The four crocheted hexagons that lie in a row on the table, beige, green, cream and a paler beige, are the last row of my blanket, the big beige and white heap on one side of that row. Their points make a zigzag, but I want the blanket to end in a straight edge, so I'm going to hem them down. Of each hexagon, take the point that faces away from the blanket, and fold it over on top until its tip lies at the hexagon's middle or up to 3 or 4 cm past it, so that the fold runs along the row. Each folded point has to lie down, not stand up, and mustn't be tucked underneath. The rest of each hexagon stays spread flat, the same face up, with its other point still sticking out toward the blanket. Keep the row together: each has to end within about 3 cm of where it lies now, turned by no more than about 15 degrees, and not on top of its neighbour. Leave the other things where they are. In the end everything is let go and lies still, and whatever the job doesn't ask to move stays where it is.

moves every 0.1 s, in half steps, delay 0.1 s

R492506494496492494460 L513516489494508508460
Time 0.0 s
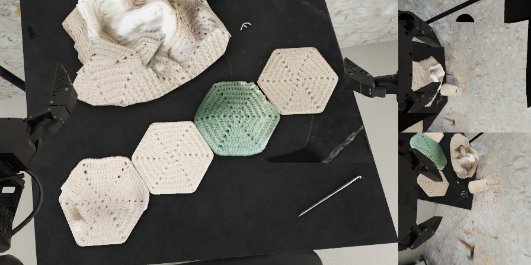C574 R563681340465559572591503542108e578671220 L423645322501524597600500499108e429677194

R485512489493484488460 L527532477485518515460
R473522481489474477460 L550558457475532525460
R463530472485466471460 L565574441468540532460
R458532468484464469460 L573584434466542536460e378450490
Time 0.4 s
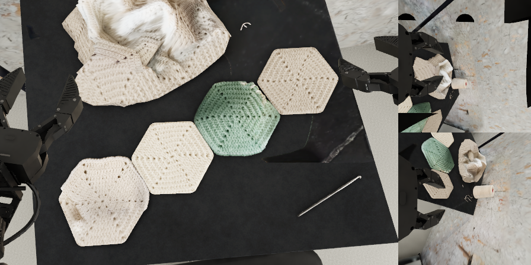C574 R558684337462567563584496554068e586667222 L431654316512538592598512482069e417673192

R457528470484464469469 L578582432466544534468e385444514
R455526470484462469482 L574584430466542534480
R455526470484462469493 L576578432466542534492
R455526472484462469500 L577578434466546536500
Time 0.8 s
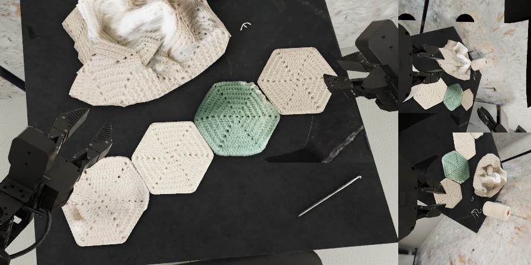C574 R549690330464582544565488575034e600657233 L446672301525564572582526449034e395662196

R459524472486464469500 L569574439468544536500
R463524476486464469500 L553574447466540540500e435372681
R465526476484462469500 L557582437460546546500e469366711
R473526483486462469500 L547588434453554554500e503350724
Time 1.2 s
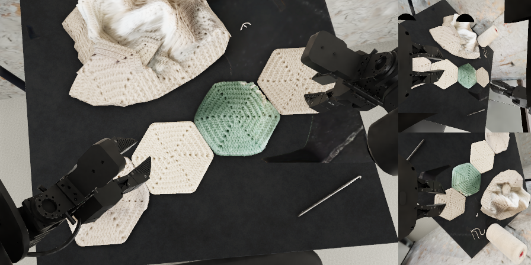C574 R541696324474593525540487591032e605645249 L462685290530580551559527424033e383648217

R477524485486464469500 L531590440453556560500e541348720
R482526491486464469500 L514586453455556562500e574348706
R486526497488462469500 L500584462455558564500e603356683
R494522502491470476500 L481564481465548554500e597376635
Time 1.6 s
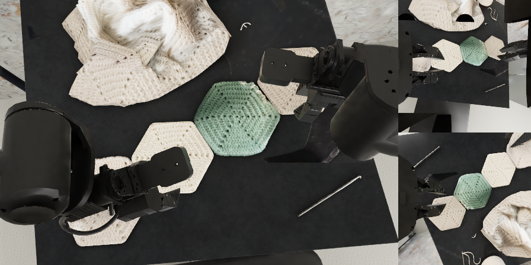C574 R536702320490599509512493599032e602635264 L473698279519596519525514404033e389630248

R498516502493478482500 L474538505478532539500e574404582
R500508502497490490500 L482516507491514518500
R500502504e494504504 L492504506500504506500
hold
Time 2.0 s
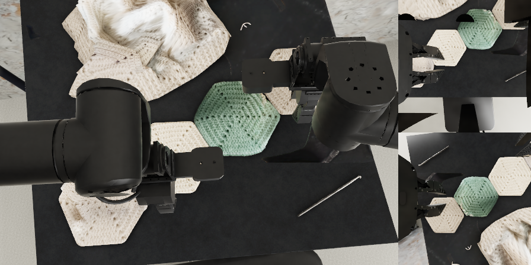C574 R535705320500600504499496600032e598630271 L470705278500600503504503400033e402614265

hold
hold
hold
R498512498 L496514500
R500526498 L496528500
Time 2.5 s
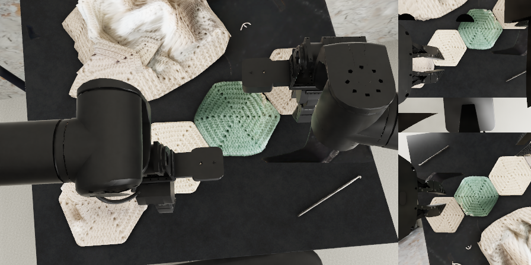C574 R535706320500600504499496600032e598631270 L470706279500600504503504400033e402614265

R500528496 L496534498
R500522494 L494530496e502480504
R500520496 L496526496498502500500e504470508
R500522496 L492522506
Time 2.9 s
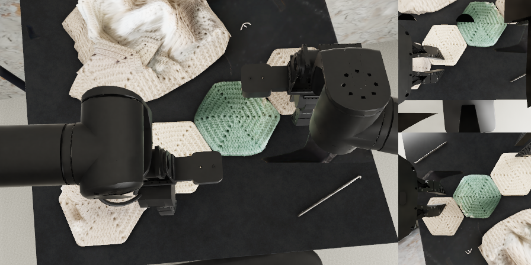C574 R535710320500600504499496600032e597633269 L470711278500600503503503400033e402613265

R500516498498498500500 L494520502
R500516498 L498518500
R500520498 L498518498e508486506
R500520496 L498512498e508478506
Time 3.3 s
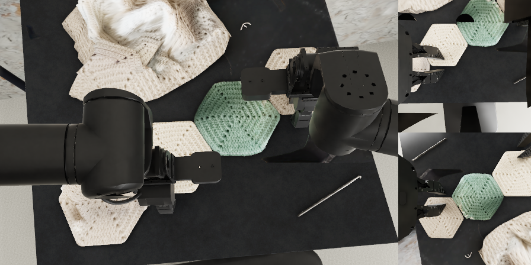C574 R535713320500600504498496600032e597635268 L469714279500600503502503400033e402611266

R502516494498500500468 L496502498500500500467
R505508490498500498468 L496496496500500500467
R505510482494500498477 L497500490498500502475
R505514486496500498489 L495502490498500502489
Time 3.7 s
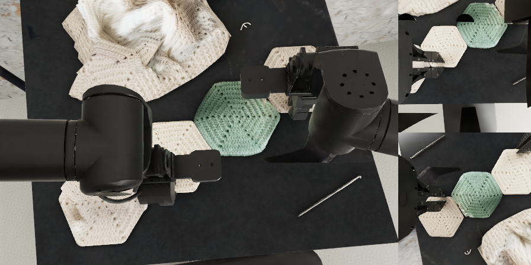C574 R535713321499600505498495600010e597635268 L470713279501600504502504400010e403608266

R505512488496500500492 L496502492498500502492
R505512486496500500492 L496502492498500500492
R505512486496500498492 L498502494498500500492
R505510488 L498502494
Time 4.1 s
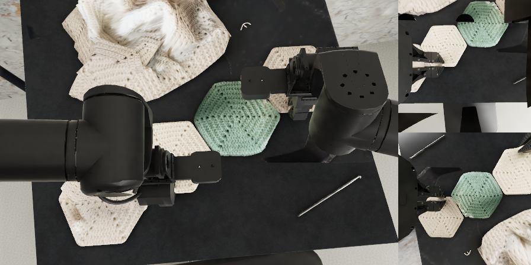C574 R535713321499600505498495600009e597635268 L469713279500600504502504400009e403608267

R505508488 L498504496
R505506488e500510494 L498506496
R505506486e500510492 L498506496
R500500500500500500492 L500500500
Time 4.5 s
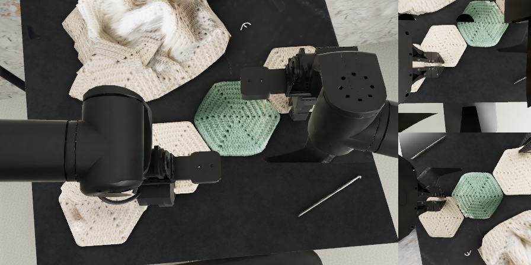C574 R535713321500600505498495600009e597636268 L469713279500600504502504400009e403608266

hold
hold
hold
hold
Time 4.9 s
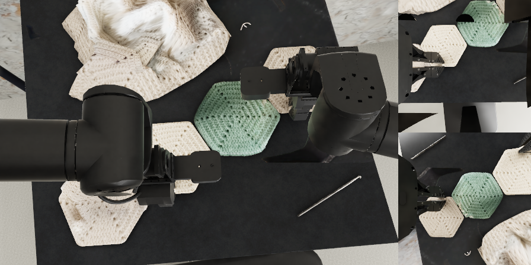C574 R535713321500600505498495600009e596636268 L469713279500600503502503400009e402608266

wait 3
R502494496499500490492 L498494502503500490492
R504486496497500480492 L496486504503498478492
R498476504500492466492 L492474506504492466492
R493466514504486456492 L490466505504486456492
